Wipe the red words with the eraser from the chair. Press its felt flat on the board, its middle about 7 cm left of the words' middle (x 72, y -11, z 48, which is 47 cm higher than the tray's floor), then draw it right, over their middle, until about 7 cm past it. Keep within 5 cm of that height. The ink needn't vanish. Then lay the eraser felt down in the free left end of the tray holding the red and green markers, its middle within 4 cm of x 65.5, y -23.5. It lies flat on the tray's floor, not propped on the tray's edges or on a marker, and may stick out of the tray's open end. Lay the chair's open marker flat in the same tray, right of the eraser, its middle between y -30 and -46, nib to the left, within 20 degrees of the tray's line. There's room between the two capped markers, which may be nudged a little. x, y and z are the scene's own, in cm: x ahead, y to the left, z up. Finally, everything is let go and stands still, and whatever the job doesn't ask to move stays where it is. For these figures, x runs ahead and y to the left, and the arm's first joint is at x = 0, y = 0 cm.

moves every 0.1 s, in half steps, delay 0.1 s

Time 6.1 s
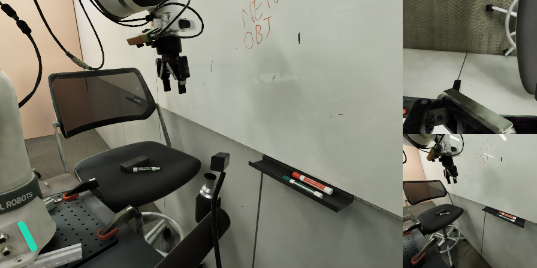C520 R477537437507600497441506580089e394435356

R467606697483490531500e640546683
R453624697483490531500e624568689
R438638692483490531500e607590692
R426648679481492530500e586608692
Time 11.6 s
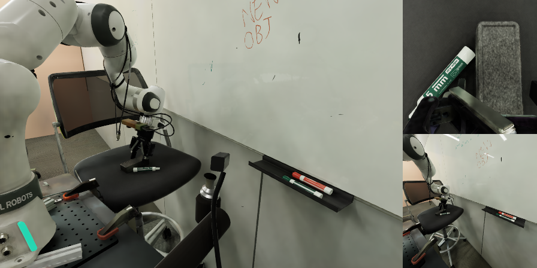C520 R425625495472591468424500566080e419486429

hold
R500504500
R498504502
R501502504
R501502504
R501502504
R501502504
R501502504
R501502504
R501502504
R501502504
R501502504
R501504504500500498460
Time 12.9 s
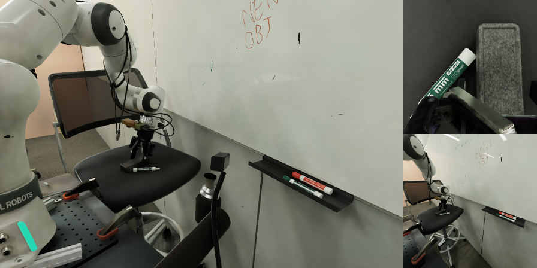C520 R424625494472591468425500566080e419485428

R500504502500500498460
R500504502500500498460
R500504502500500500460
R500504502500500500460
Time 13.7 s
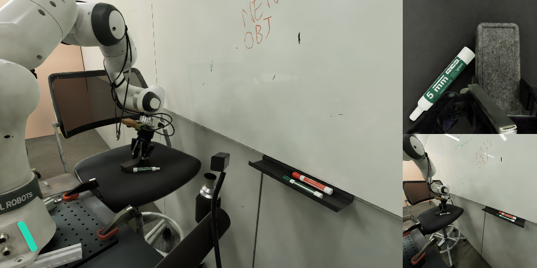C520 R425625495472591468425500566049e419486428

hold
hold
hold
hold
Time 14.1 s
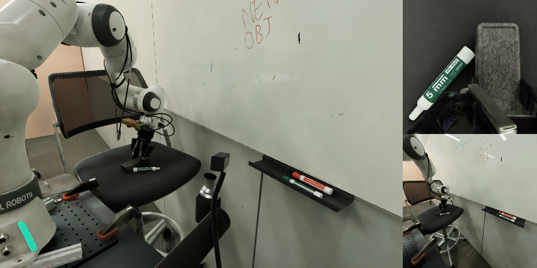C520 R425625495472590468425500566049e419486429

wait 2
R502476498
R504450497
R509410494509508505490
R516370489517516513490
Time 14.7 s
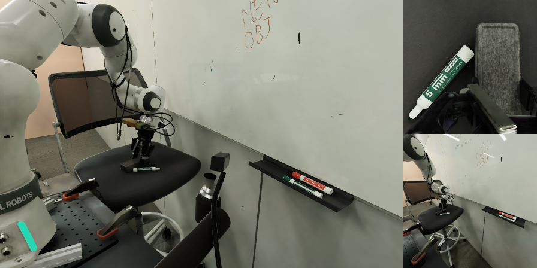C520 R425624496472590468425499566049e419485428

R524342477526524520490
R522366466523518516490
R525364455527520518490
R526368449534522518490
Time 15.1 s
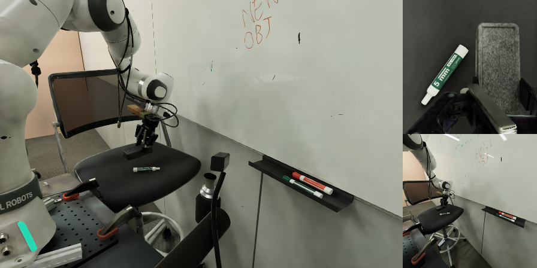C520 R429608498462590480432488573049e423475421

R528364448538526520490
R537356443542528517490
R544352439543530515490
R548352437544530510490
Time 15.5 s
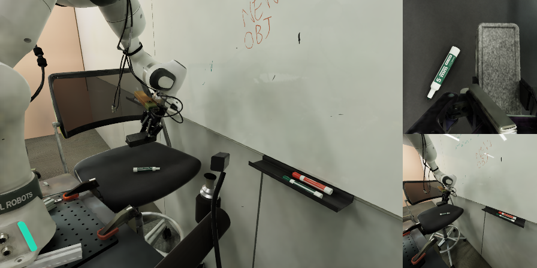C520 R435592497451587502446468577049e426462409

R547356435546530508490
R549362434545532504490
R549366434543532503490
R551370434542534499490
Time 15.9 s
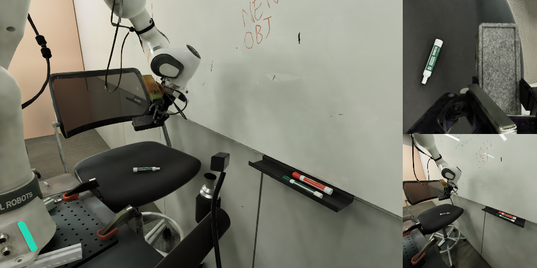C520 R445572493447579530462446576049e425450394

R552374436542534499490
R556376435542536497490
R558378435542536495490
R560380435539538493490
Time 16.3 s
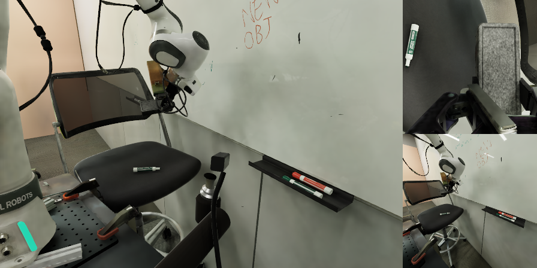C520 R456555489452568555477430567049e420442382

R560380437539538493490
R558380437537538491490
R560380437537540491490
R560382439537540491490
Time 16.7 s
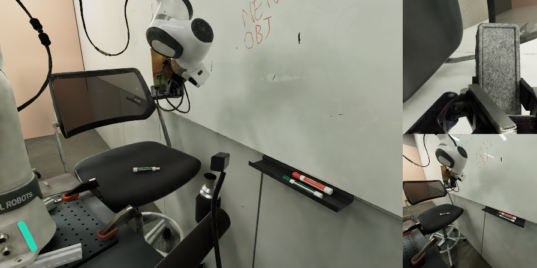C520 R469538485466555576489417555049e413438372

R562384438537542490490
R567388440534542488490
R569392439532544488490
R571394441530546489490
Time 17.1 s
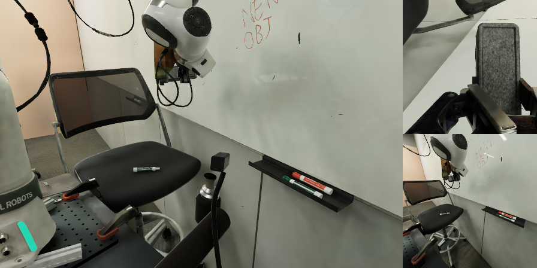C520 R482521481485540591497408540049e406435364

R573394443529546489490
R576396444529548489490
R577398444527548489490
R582400447525548490490
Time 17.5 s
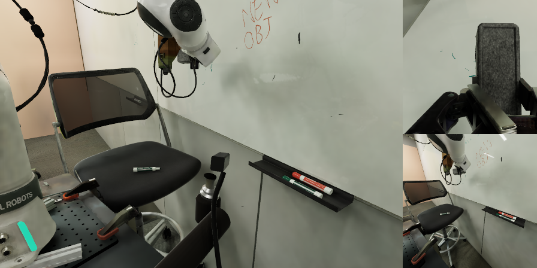C520 R494506477505526596501403526049e402434360

R587400450525548490490
R598400458523550490490
R605402463523552490490
R591426476515540491490
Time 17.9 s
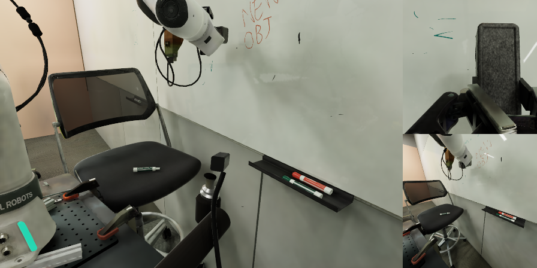C520 R510489473532509594503400509049e399434358

R571452486509528494490
R554478495503520495490
R546492498500516498490
R538498497498514498490
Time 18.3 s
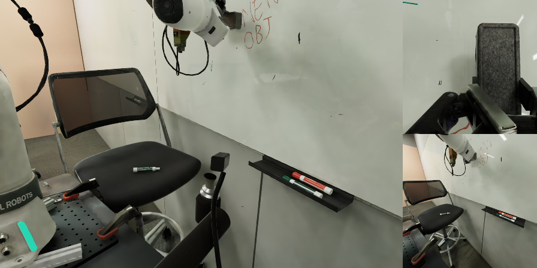C520 R520480472545501589501400500049e401434359

R532498496498512498490
R527496493497510496490
R525496492497510496490
R523496490498510498490
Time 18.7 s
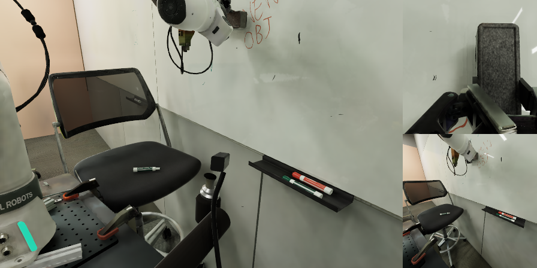C520 R525479473548500588501400499049e403435361

R523496490498510498490
R515498491496508499490
R510500490495506497490
R506502489495506497490
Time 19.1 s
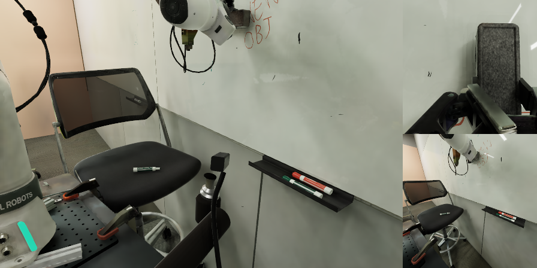C520 R527478474550499587501400498049e405435362

R503504485495506497490
R502504486496506499490
R502504486496504499490
R500502488
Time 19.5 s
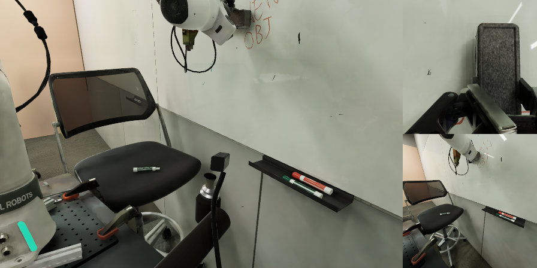C520 R528478473551500586501400499049e405435363

R498500490
R497498492
R493496495
R493496495
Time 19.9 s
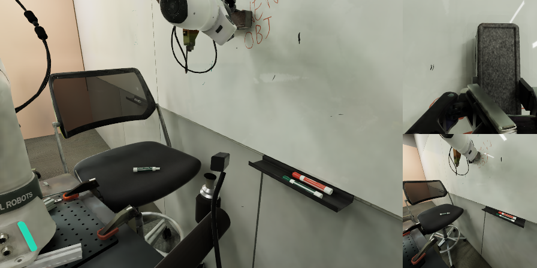C520 R529479472552500585501400500049e405435363

R493496497
R493498497
R493500497
R495504497
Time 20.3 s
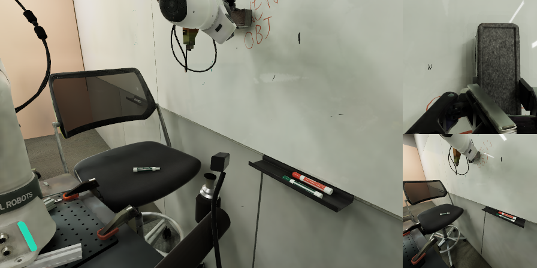C520 R528478472552500585500400500049e404435362

R495504497
R496504499
hold
hold
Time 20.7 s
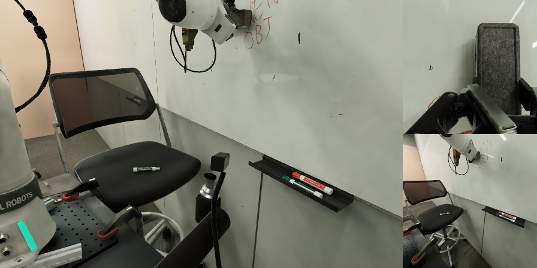C520 R528478472552501585500400500049e404435362

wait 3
R514500510
R525500518
R535500524
R544500531
R548502528
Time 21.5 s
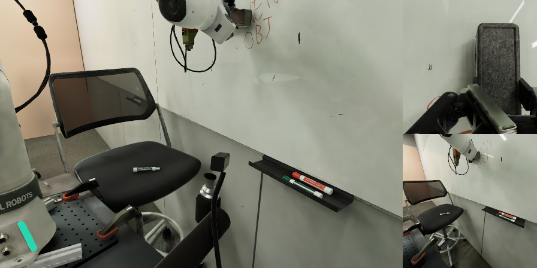C520 R528478472552500585500400500049e404435362

R547506526
R553506503
R558506482
R567504456
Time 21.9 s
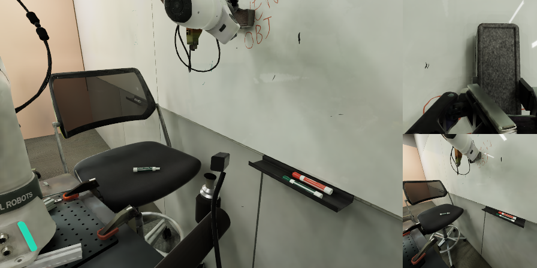C520 R531478474552500585500400500049e407435364

R582502435
R591502419
R600502407
R603500403
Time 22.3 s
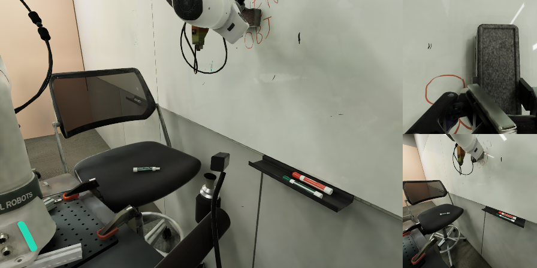C520 R536478467550501587500400501049e408435363

R600500407
R584502433
R571506451
R560508469
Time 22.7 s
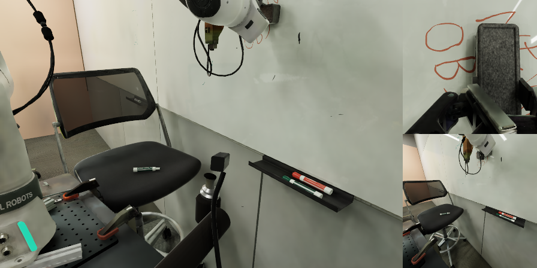C520 R546477452553500585499400500049e409435361

R555508476
R553506479
R551506481
R548506485
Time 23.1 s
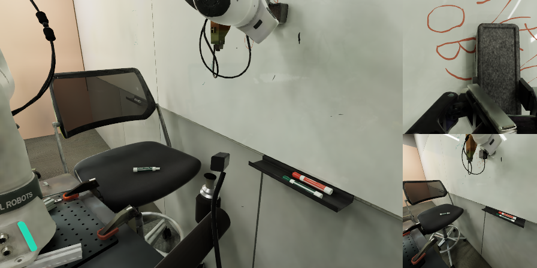C520 R549478447552500585500400500049e410436361

R547506488
R545506490
R545506490
R545506490
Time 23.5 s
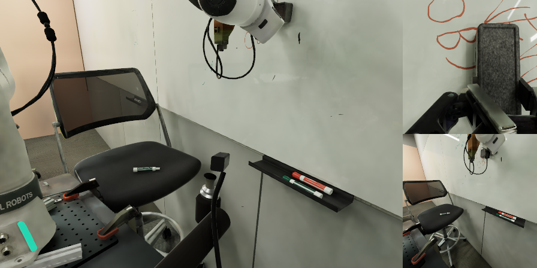C520 R551478444552500585500400500049e411436361

R542506495
R538506499
R535506502
R535506504
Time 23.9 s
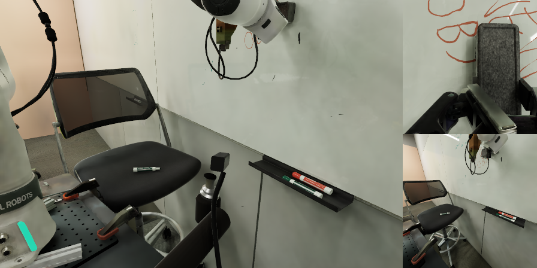C520 R552478442552499585500400500049e412436361

R533506504
R533506504
R533506504
R533506504
R533506504
R514514489497500505490
R496522474495502507490
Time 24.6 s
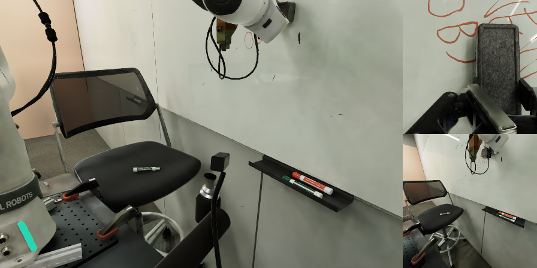C520 R552478442552500586500400500049e412436361

R484548464490502514490
R470570457485500521490
R458582455482500527490
R461560464485500521490
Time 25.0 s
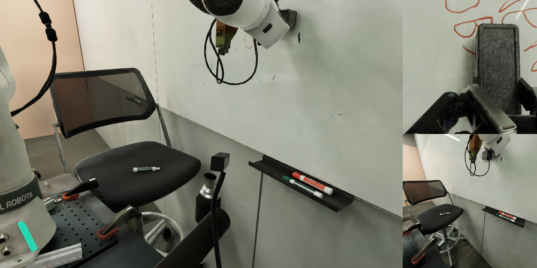C520 R552485438552507585506400504049e412436360

R466560469486500523490
R471568473484502523490
R475586472482502527490
R480568477485502521490
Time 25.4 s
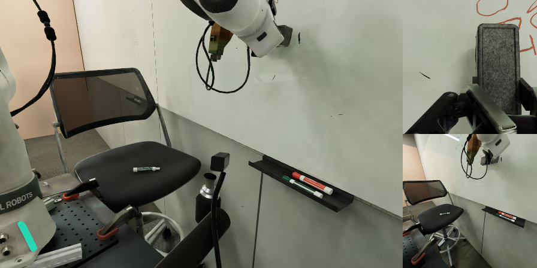C520 R548495434550519585517402512049e410436359

R484574478485500521490
R492580479484500523490
R496596478482502527490
R501578484486502523490
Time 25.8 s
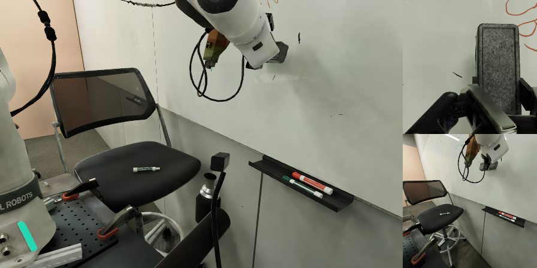C520 R546505431547530583527406518049e411436359

R506584487484502523490
R508590486482502523490
R512600486480502526490
R512578490485502521490
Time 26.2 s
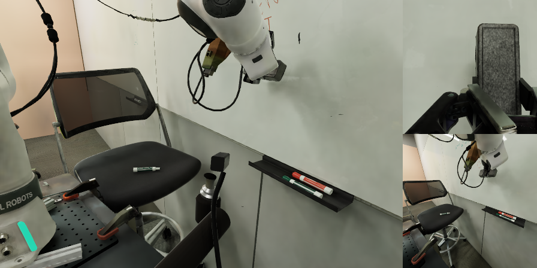C520 R545515429544539581537410524049e414436361

R519580491483502521490
R523584492482502523490
R527592491480502526490
R526574496485502519490
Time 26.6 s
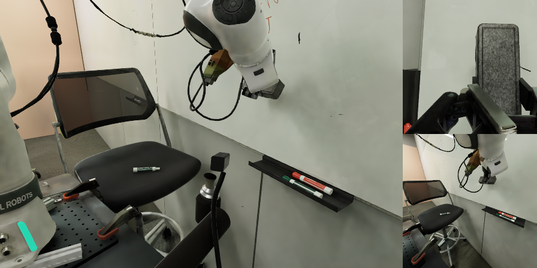C520 R544529427537552577548418532049e419438363

R530580497483502519490
R530586497481502522490
R530596495480502526490
R528576499483502519490
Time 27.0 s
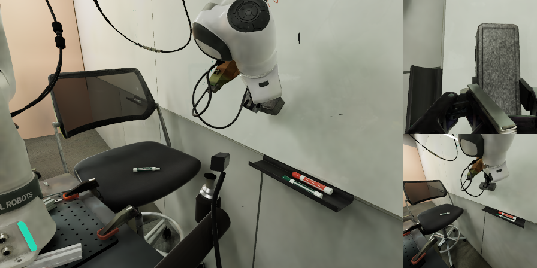C520 R545541426531561573556426538049e426441367

R531582501483502519490
R531586503481502522490
R531596503480502526490
R527576505485502519490
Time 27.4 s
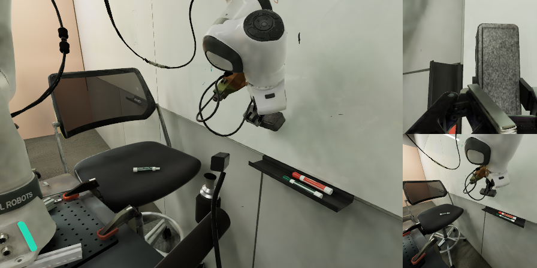C520 R547553425524569568564436543049e433444370

R528580509485500521490
R526586510484500523490
R526590510482500525490
R524576510485500519490
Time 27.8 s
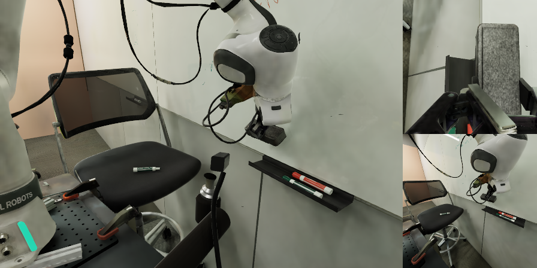C520 R549564425516576562571447546049e440450374

R524570512487500517490
R522562512490498512490
R520554513492498512490
R518546511492498510490
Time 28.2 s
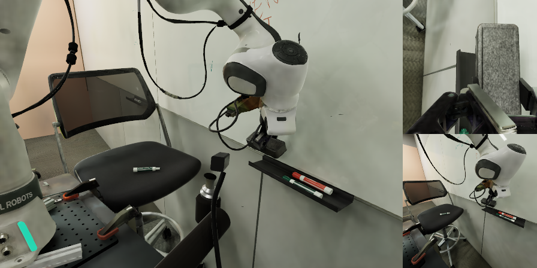C520 R551574425510581558575455549049e446455378

R516540509493498507490
R514532510493498507490
R512528510495498507490
R510526508495498505490
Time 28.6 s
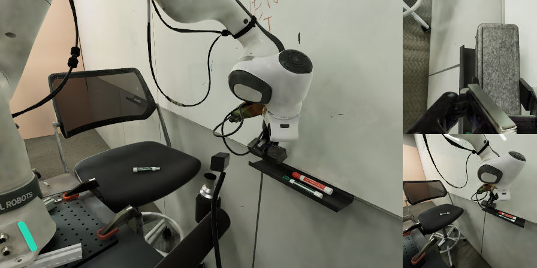C520 R552580426507582556576459550049e450459380

R510526508495500505490
R508526509495498505490
R508520509495498505490
R508514509494498503490
